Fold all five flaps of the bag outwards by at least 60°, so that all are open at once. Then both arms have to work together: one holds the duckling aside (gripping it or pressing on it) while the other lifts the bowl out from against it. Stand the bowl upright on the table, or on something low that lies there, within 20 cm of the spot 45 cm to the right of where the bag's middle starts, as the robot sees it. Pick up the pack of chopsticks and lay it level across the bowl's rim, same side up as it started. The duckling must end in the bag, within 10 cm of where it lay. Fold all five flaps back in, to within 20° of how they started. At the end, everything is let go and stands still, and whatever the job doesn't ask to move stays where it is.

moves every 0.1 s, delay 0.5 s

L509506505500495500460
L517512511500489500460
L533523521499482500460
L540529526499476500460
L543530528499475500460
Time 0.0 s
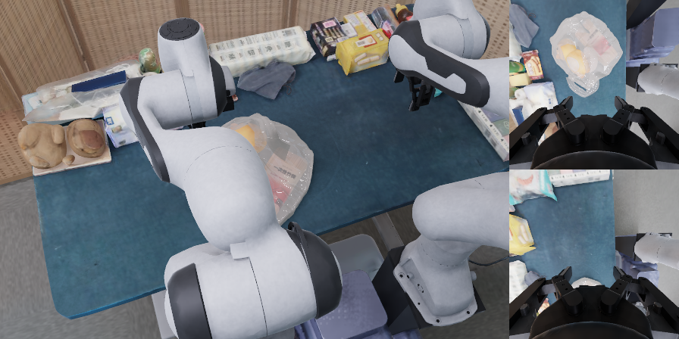C558 R593738451501600498525498403085e623651338 L472736419500600502527502404085e504652304

L541527527499476500460
L530519521500482500460
L522515516500488500466
L508506506500494500475
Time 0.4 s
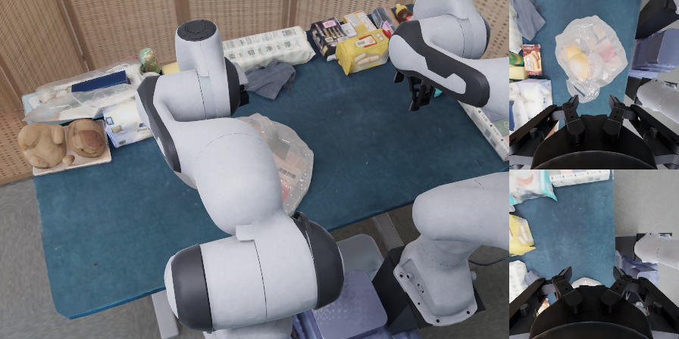C558 R593738451501600498525498403085e623651338 L481743424500600501547501412058e505650309

L502502502500498500485
L499499501500500500494
hold
hold
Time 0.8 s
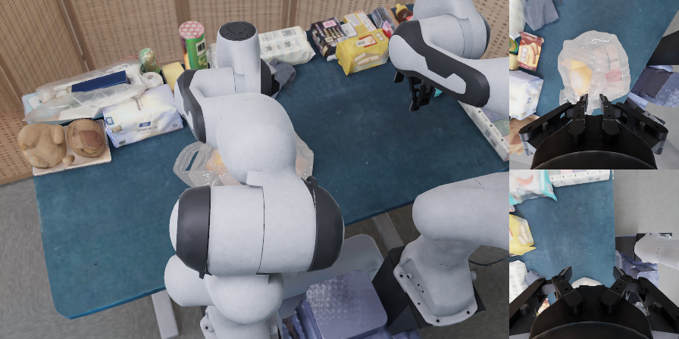C558 R593738451501600498525498403085e623651338 L496753434500600500571500430020e505646322

hold
L501511500
L501523500
L500535500
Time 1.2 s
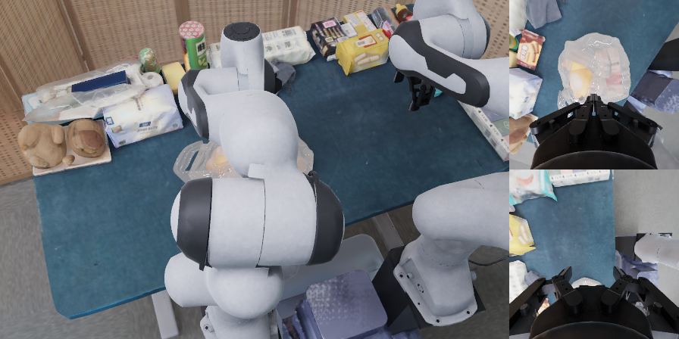C558 R593738451501600498525498403085e623651338 L497754435500600500573500432001e505646324

L500537500
L500532501
L500527501
L495509491
L491495481
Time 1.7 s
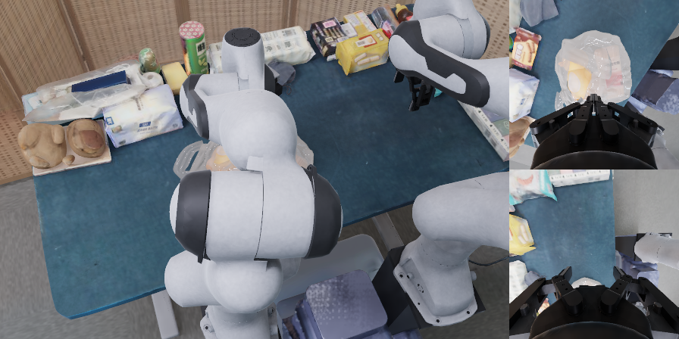C558 R593738451501600498525498403085e623651338 L497760434500600499573500432001e505645328

L487480468
L488477461
L485485457
L482494457
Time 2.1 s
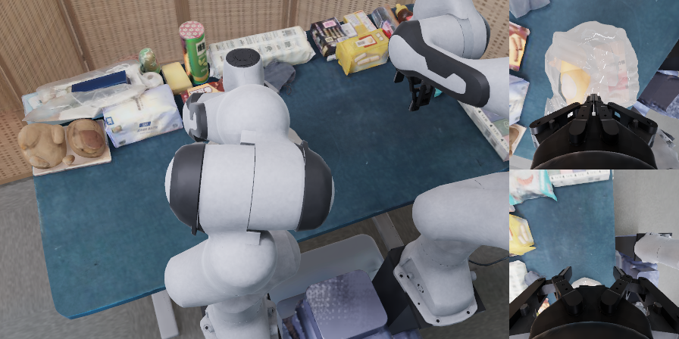C558 R593738451501600498525498403085e623651338 L497772434500600499573500432001e503644334

L479506457495500498499
L477511458491500498499
L479512469490500498499
L483512478491500498499
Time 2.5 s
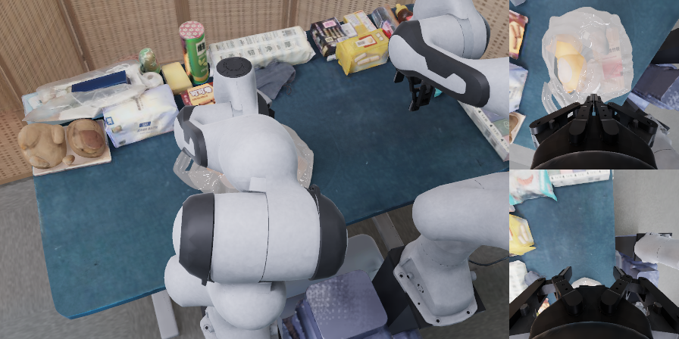C558 R593738451501600498525498403085e623651338 L492766421499600500573500432001e507648318

L494496493494500498499
L501480506
L507472517504505499499
L510479518507509498499
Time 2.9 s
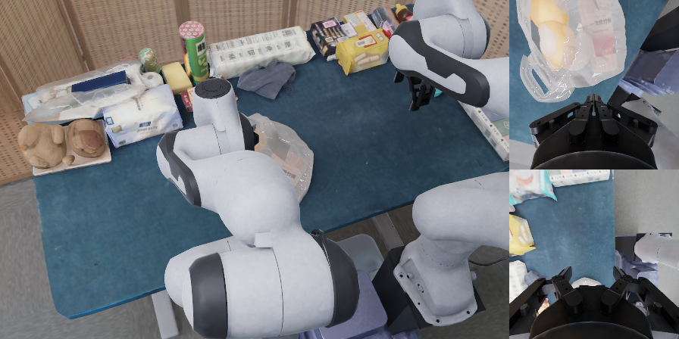C558 R593738451501600498525498403085e623651338 L484768403502600491574493433001e510653304

L513490525513516496499
L514492533518521494499
L515496536520523493499
L514499534520524493499
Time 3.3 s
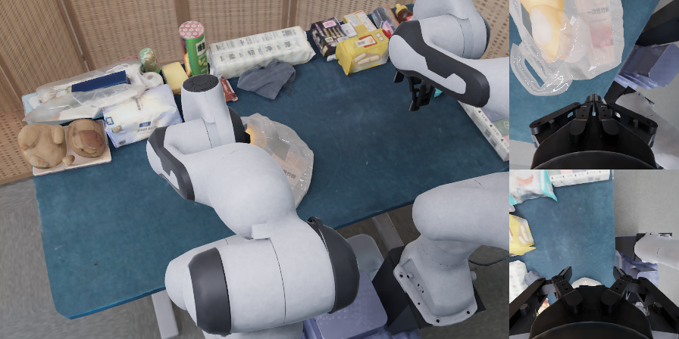C558 R593738451501600498525498403085e623651338 L482764402504599485572487432001e510652306

L514507539520524495499
L514515542520524495499
L512527543519523496499
L509532542518522497499
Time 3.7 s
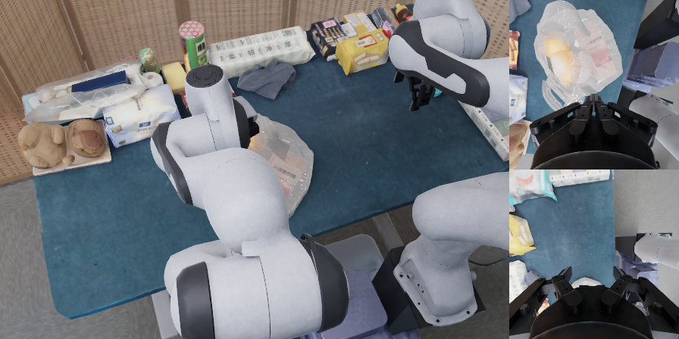C558 R593738451501600498525498403085e623651338 L487759414508600505552500414001e505653303

L508531533511514498499e472489570
L509528525506508498499
L509528519503504499499
L508531515
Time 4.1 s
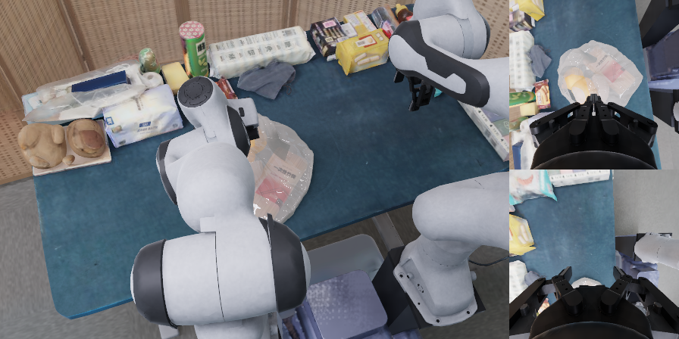C558 R593738451501600498525498403085e623651338 L492762430520594528518525405001e493649311

L508528513
L508523512
L510509510498500501499
L513497510496500503499
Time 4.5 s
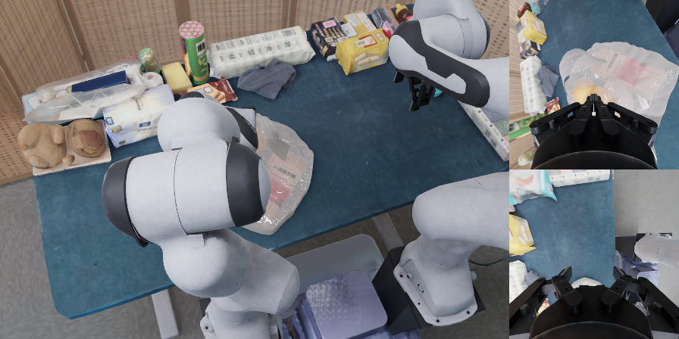C558 R593738451501600498525498403085e623651338 L496774443529589536501538407001e483645337

L500500500500500500499
L500500500500500500499
L494500494
L502496500
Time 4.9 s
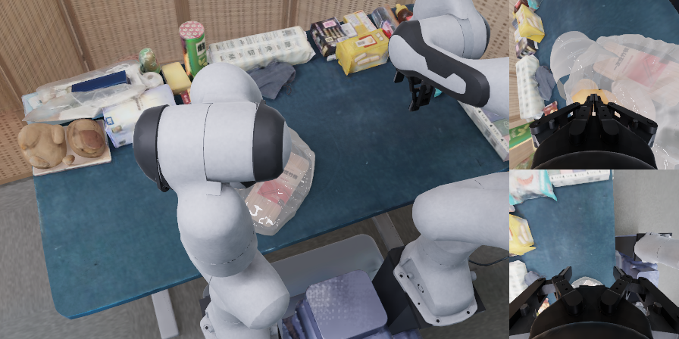C558 R593738451501600498525498403085e623651338 L499783449528588538501539408001e489645354

hold
L499502499
hold
hold
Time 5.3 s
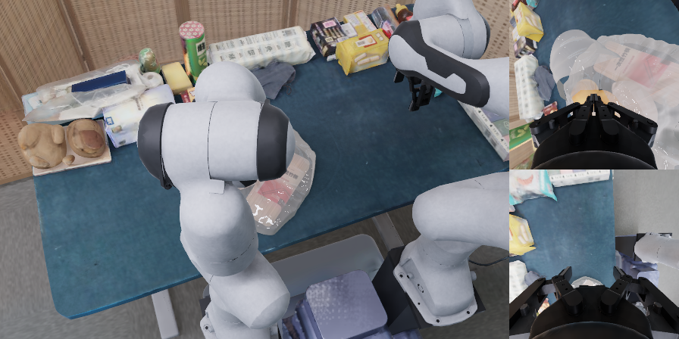C558 R593738451501600498525498403085e623651338 L500782449528589537501538408001e490645355

hold
hold
L508500503498500501499
L516500507497501503499
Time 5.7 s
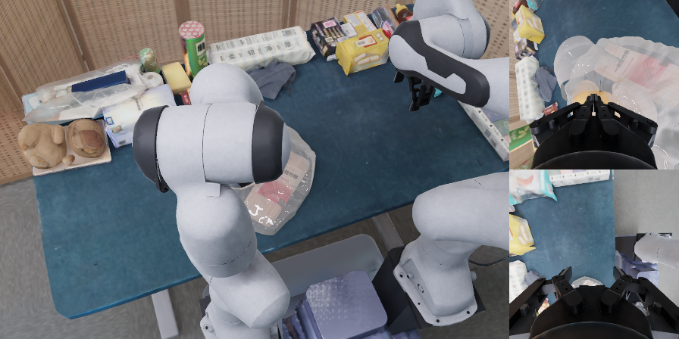C558 R593738451501600498525498403085e623651338 L500782449529589537501538408001e489645354

L522490515494501506499
L521481519491500507499
L523475524489499508499
L526474529487499510499
L531482534486499512499
L530489537486499513499
L522499532489499510499
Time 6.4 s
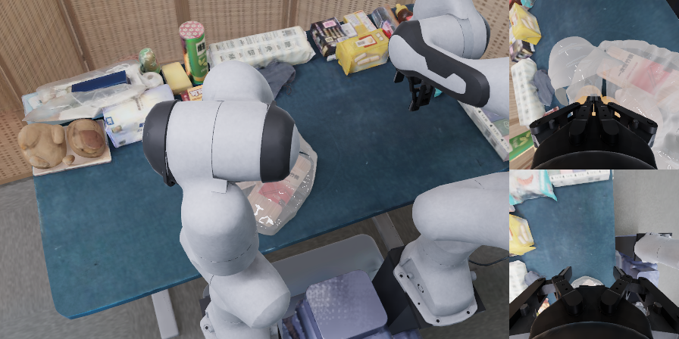C558 R593738451501600498525498403085e623651338 L506780453525591532498534406001e492645355

L516503524491499507499
L504492508495500504499
L498478498
L487474485501502501499
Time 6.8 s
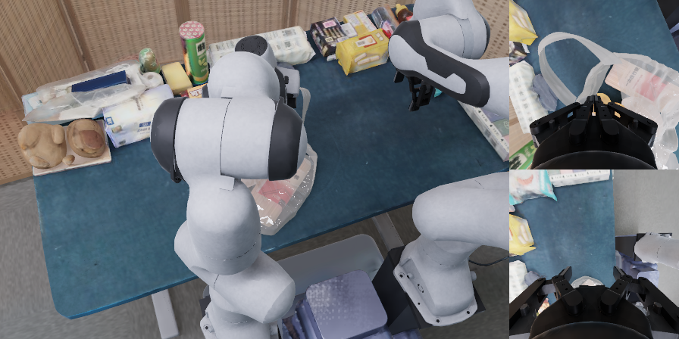C558 R593738451501600498525498403085e623651338 L517772464514598517495518402001e496646358

L481480481501505503499
L475498477503511508499
L468509474504517512499
L461516469506520513499
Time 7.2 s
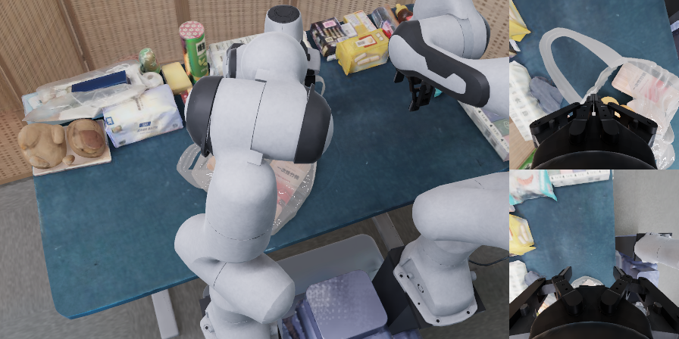C558 R593738451501600498525498403085e623651338 L522770472505600507494507400001e504649366

L460515469506522513499
L470515478505516510499
L480517488503509506499
L490520500502504503499
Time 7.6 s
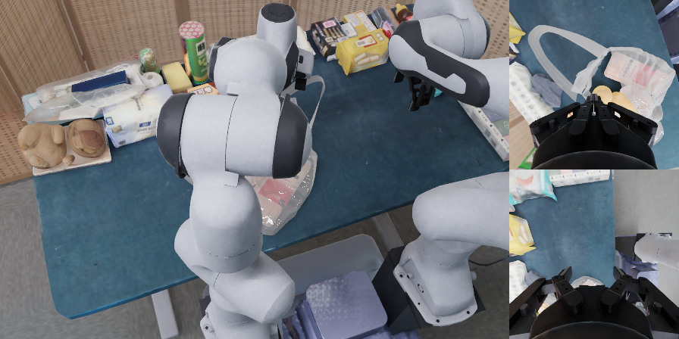C558 R593738451501600498525498403085e623651338 L514765464498600509480509402001e495646357

L494524503
L496524505
L497522505
L494508510499500499499
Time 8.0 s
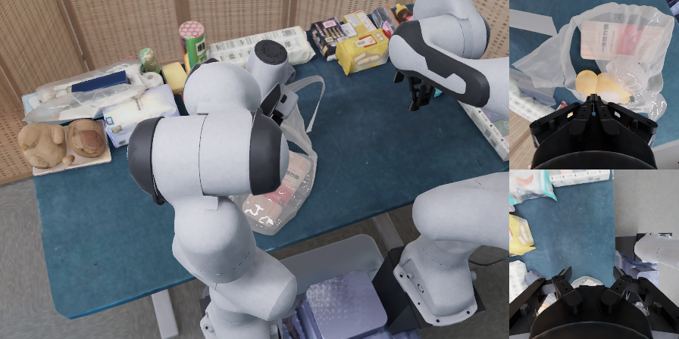C558 R593738451501600498525498403085e623651338 L500771453486597518454510412001e489645349

L490497514498500498499
L488489517496500497499
L488490515494500497499
L490492517494500496499
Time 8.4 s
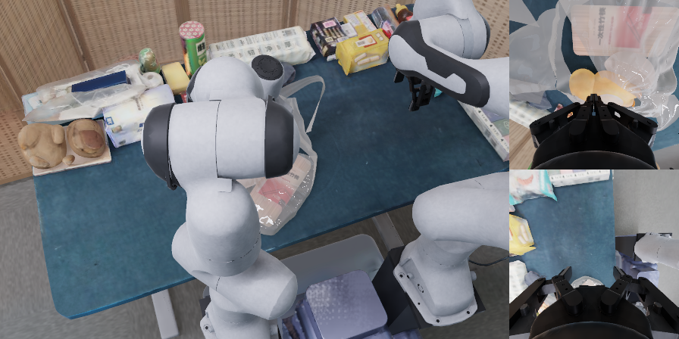C558 R593738451501600498525498403085e623651338 L497781454485597519452510413001e492645356

L489493518494500496499
L487499517493500495499
L487503517493500495499
L489507517493500495499
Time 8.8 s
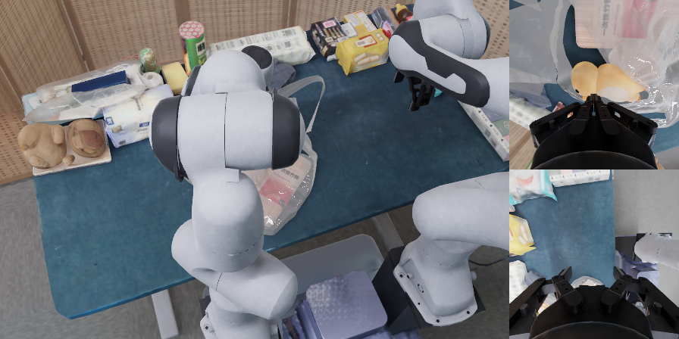C558 R593738451501600498525498403085e623651338 L493779459488598516452508413001e495646360

L491509514494500495499
L496496503496499497499
L500483492
L505467482500498500499
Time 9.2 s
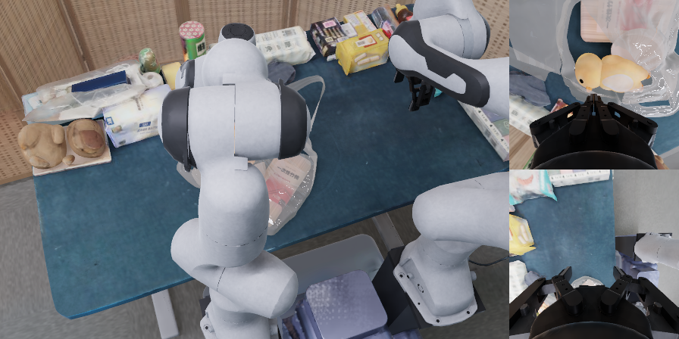C558 R593738451501600498525498403085e623651338 L487777466494600507453503412001e497648366

L503462478500496500499
L501470481500497500499
L501478485
L501492493
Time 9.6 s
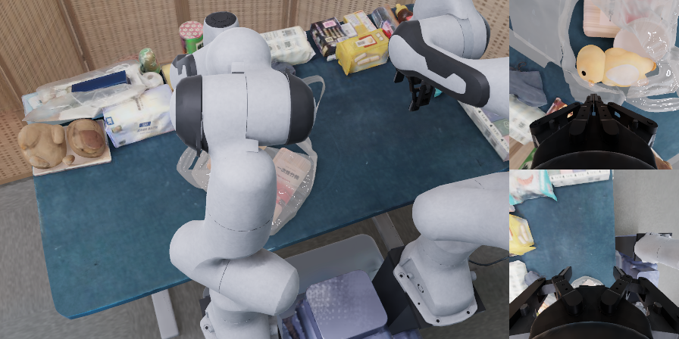C558 R593738451501600498525498403085e623651338 L484778470500600500453500412001e499651371

L501498497
hold
hold
hold
